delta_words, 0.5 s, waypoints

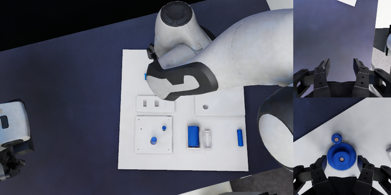R 64 952 372, 0 100 0, 86 0 -51, 58. L -273 687 85, 2 100 -2, 30 -3 -95, 44. Camera 990, 0 96 28, 100 0 0

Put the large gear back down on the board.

R tipaway 0 close 40 L left 1 up 1 away 1 tipaway 0 open 1
